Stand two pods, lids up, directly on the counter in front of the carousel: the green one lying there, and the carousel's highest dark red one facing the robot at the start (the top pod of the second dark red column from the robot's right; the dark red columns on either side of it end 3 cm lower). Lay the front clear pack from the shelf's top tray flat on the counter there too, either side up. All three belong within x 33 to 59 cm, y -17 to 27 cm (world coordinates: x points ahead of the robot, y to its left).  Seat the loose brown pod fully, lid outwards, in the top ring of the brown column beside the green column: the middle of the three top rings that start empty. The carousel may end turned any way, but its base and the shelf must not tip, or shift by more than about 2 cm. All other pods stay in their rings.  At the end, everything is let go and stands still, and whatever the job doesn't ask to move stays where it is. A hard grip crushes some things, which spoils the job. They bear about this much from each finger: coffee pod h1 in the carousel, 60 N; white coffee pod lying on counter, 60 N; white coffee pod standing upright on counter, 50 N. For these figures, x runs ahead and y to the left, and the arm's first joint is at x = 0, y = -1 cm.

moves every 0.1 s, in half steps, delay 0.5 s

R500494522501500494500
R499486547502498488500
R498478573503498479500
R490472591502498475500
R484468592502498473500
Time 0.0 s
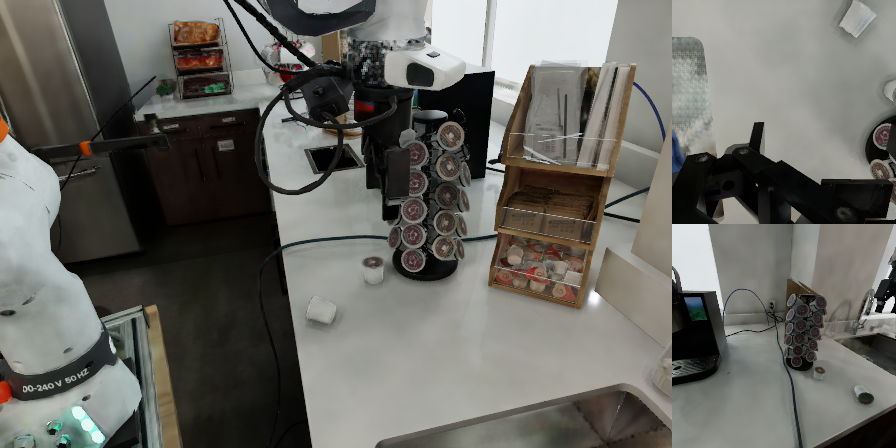C529 R511569378495600505485494599088e401468350

R482466590502500473500
R485466585501500471500
R486468579501500471500
R488470579501498471500
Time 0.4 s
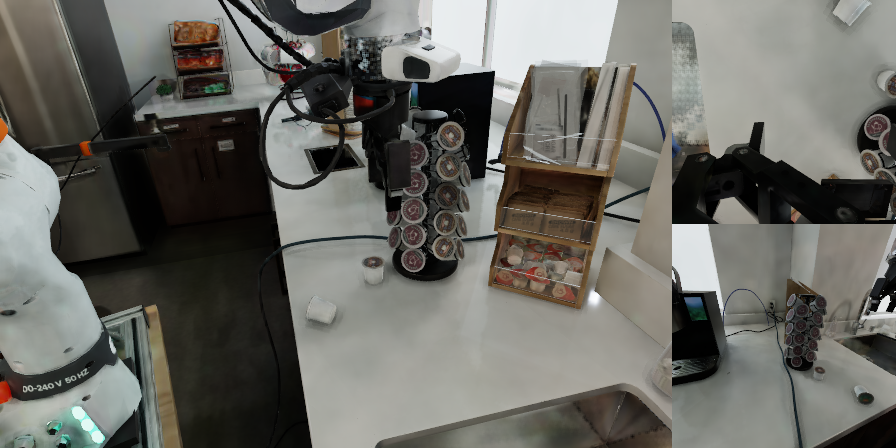C529 R512567387502600506483494598088e400468351

R488470579501498471500
R488470577501498471500
R488470579501500471500
R488470579501500471500
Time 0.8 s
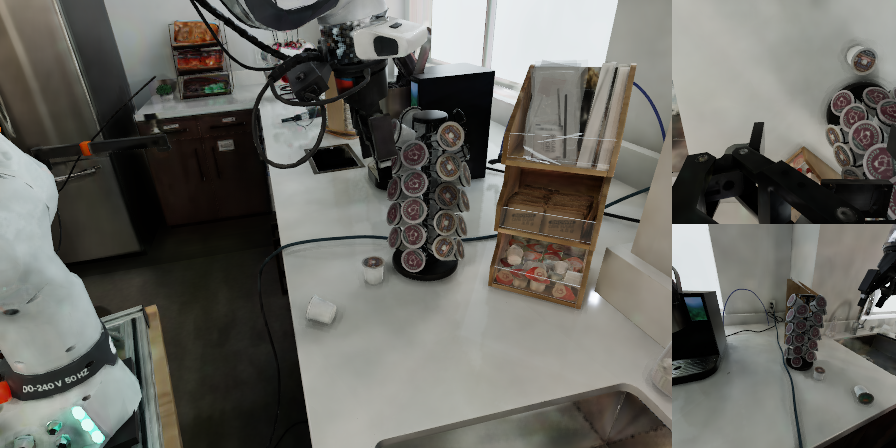C529 R512563400513599508481495598088e395468351

R490472575500500474500
R490478552499500482500
R493482542499500484500
R497482533500500486500
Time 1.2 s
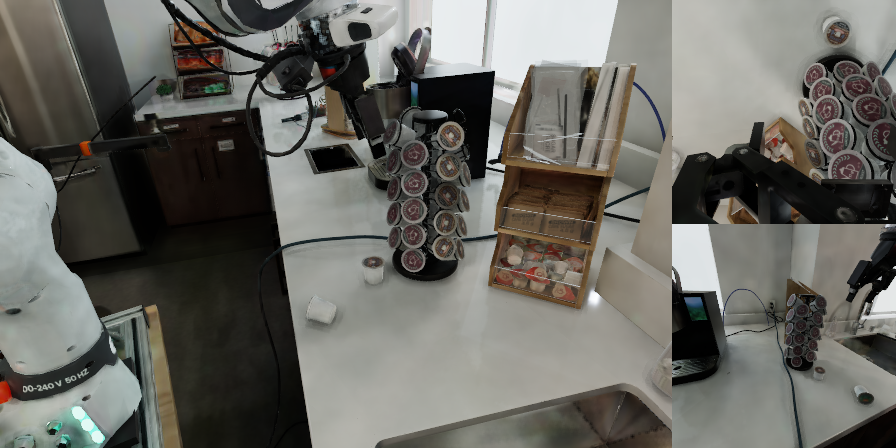C529 R511559415529595510479496598088e392468352

R499482531500500486500
R499484529500500486500
R500486524500500488500
R501490518500502490500
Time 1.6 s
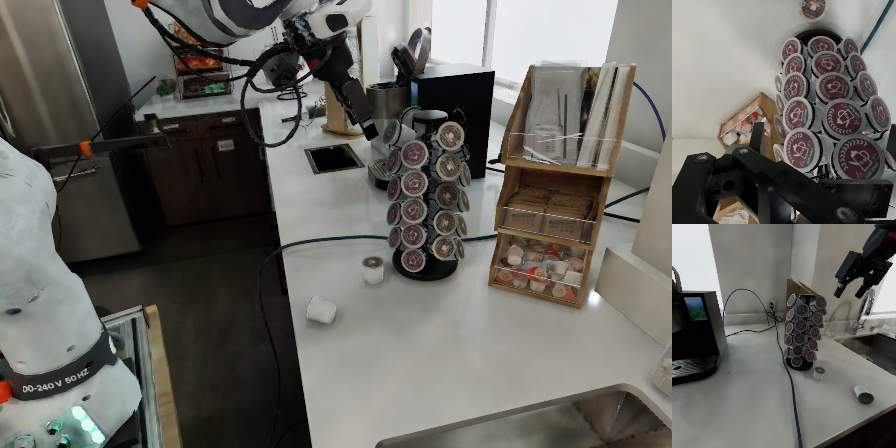C529 R510556425538592511478498597088e390468353

R504492514499502492500
R504492512499502492500
R506492513499502492500
R506492513499502492500
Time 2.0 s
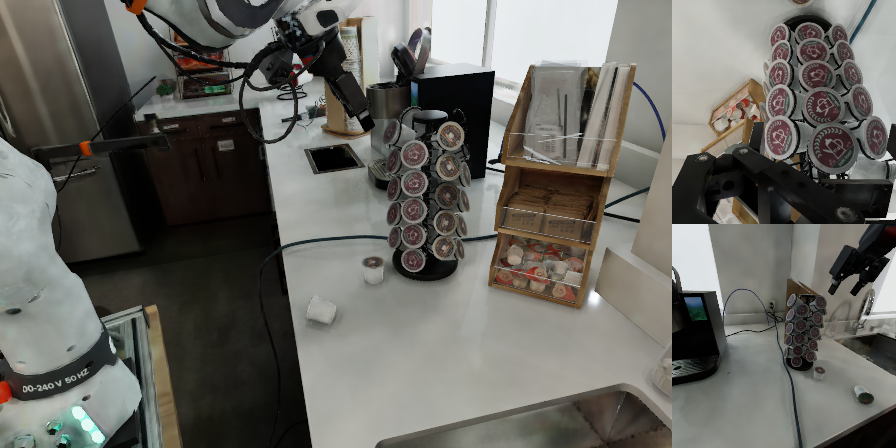C529 R509553432543589512476498597088e390468354

R507494507499502494500
R509494503
R508496499
R510496498
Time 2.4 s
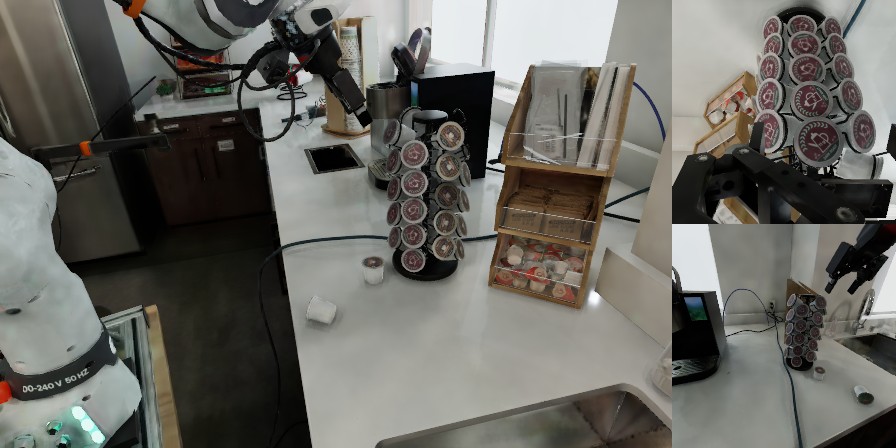C529 R509553434546588512476499597088e390468354

R508496499
R508496499
R506496501
R504498501
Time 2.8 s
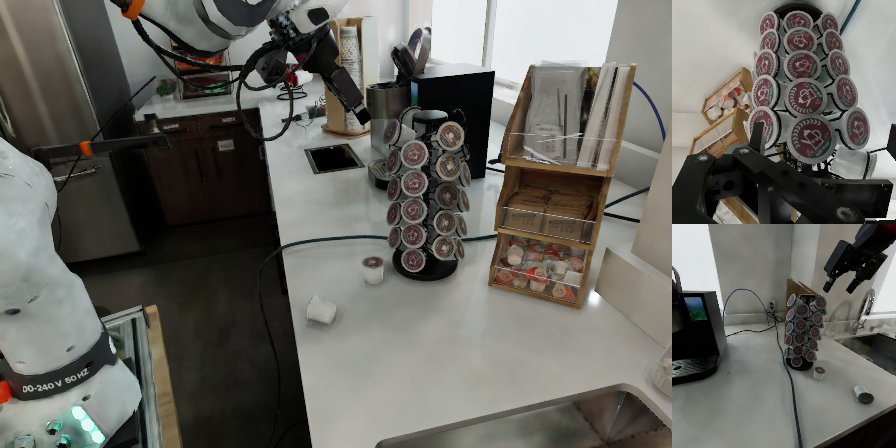C529 R509552435547587512477499597088e389468355

R504498501
hold
hold
hold
hold
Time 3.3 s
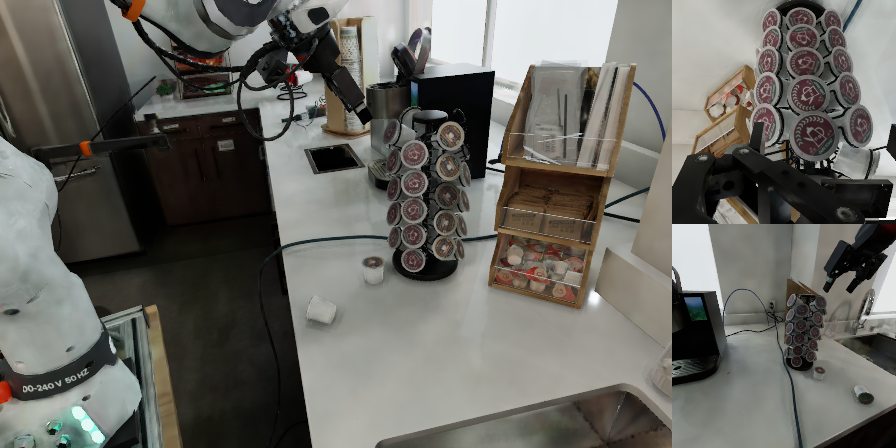C529 R509552435548587512477500597088e389468355

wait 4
R517512505
R534526509
R549538514
R557546517
R552542518
R543534517
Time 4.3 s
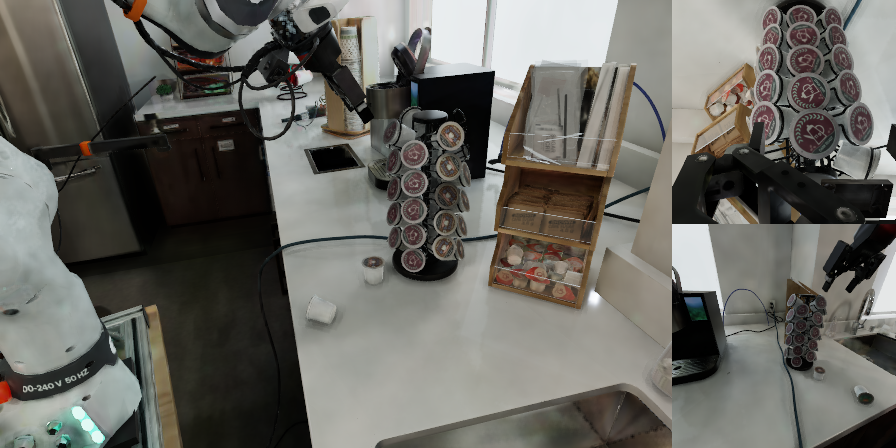C529 R510552435548587512477500597088e390468355

R531522513
R522512511
R513506508
R509504507
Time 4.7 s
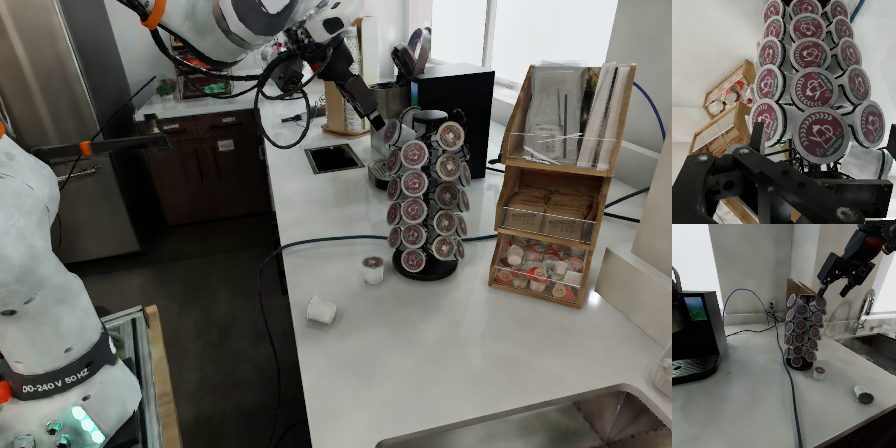C529 R517557436549587511477500597088e397468358

R505502505
R503502504
hold
hold
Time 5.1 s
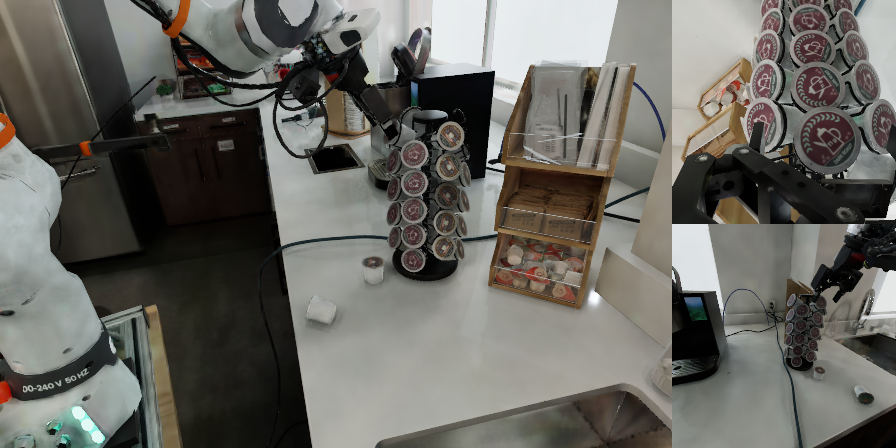C529 R521561438548587511477500597088e403468361

R500500500500500498460
R500500500500500498460
R500500500500500500460
R500500498500500500460
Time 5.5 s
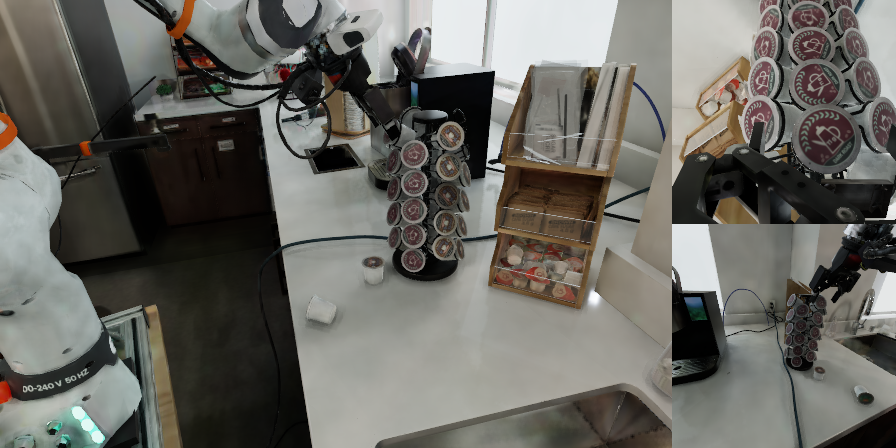C529 R522561438548587511477500597088e404468361

R500500498500500500460
R498500498500500500468
R498500498500500500477
R498500498500500500477
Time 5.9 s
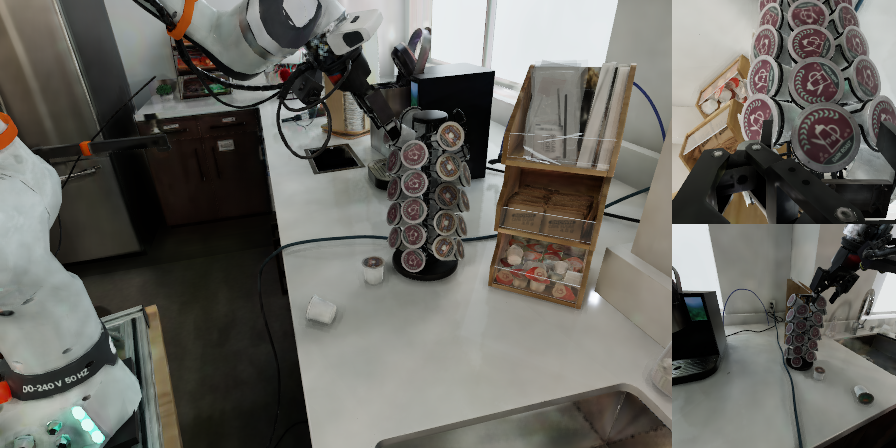C529 R522561438549587511477500597072e404468361

R498500498500500500477
hold
hold
hold
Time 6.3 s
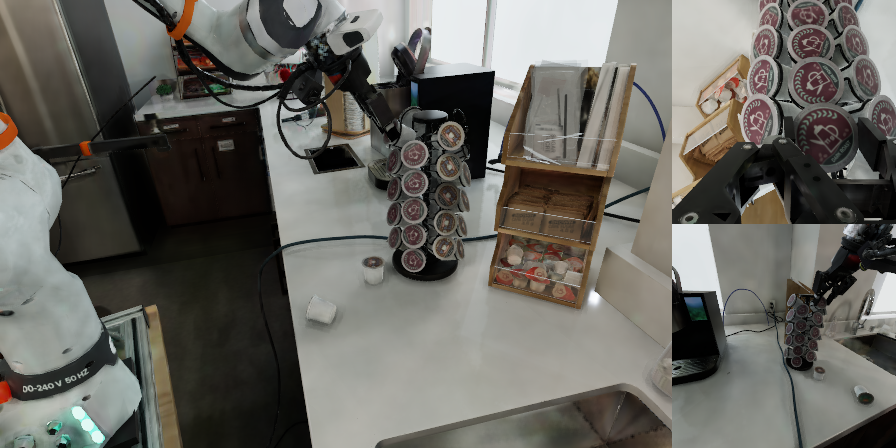C529 R522561438549587511477500597050e403468361

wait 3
R479492495
R460482490
R437472486
R420464481
R401460478
R390462473499498504490
R411472476
R418506483492492515490
R425540490486488527490
R441546497486486527490
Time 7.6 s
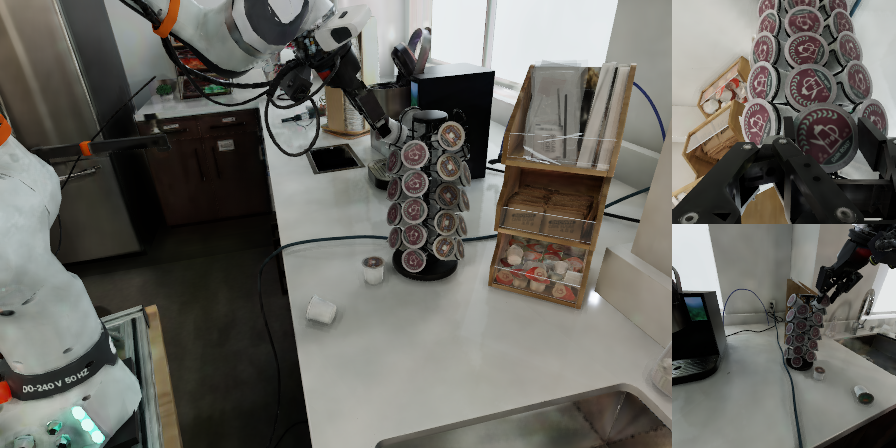C529 R515557438550586512478499597050e396468358

R449560508485484533490
R454572518484482537490
R463564520487482532490
R466568528486482537490
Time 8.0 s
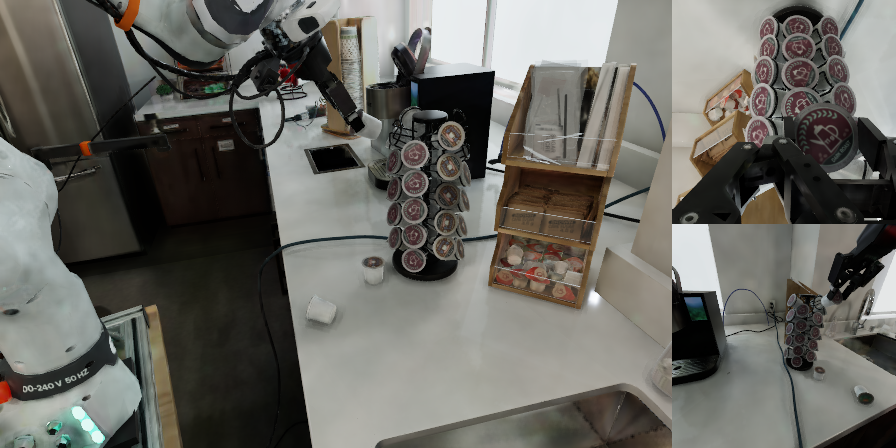C529 R503556435546588510476501597050e388468355

R464572530484480539490
R468558529485482535490
R467562534486482537490
R465568534484480539490
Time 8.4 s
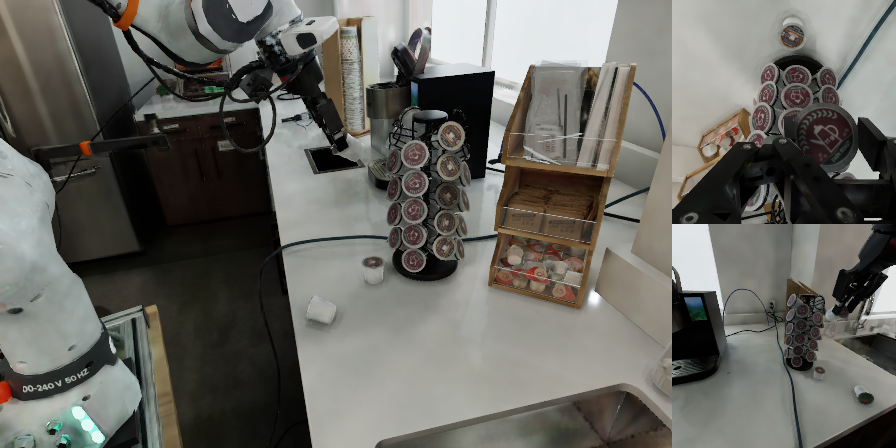C529 R496566435534594505470506595050e391468356

R469558531487484534490
R467564534486482539490
R463570532484482541490
R467558532486484537490
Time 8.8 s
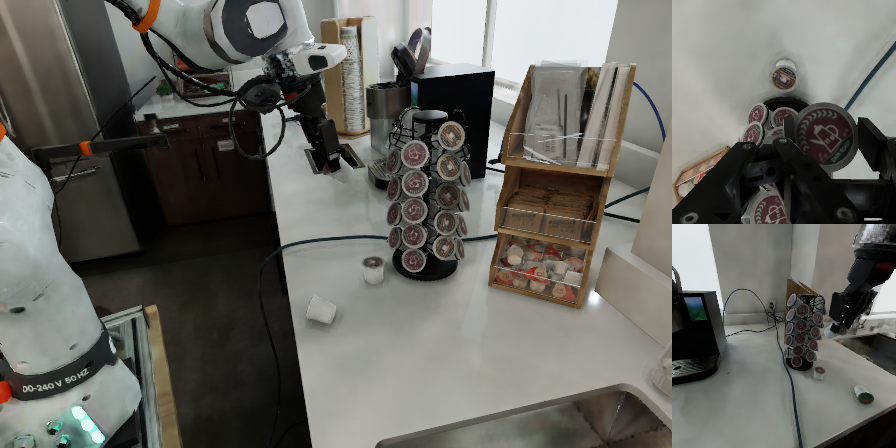C529 R492576437520598499462508592050e400468360

R465564534486482537490
R461568537484482541490
R465556534488484536490
R463562536486484539490
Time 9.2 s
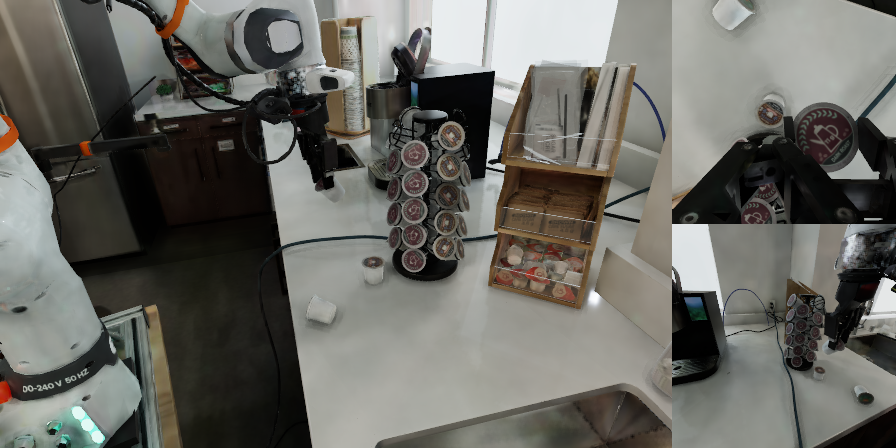C529 R487586439505600492454509588050e409469365

R461568537484482541490
R465558534485484535490
R463566536486484537490
R461570537484482539490
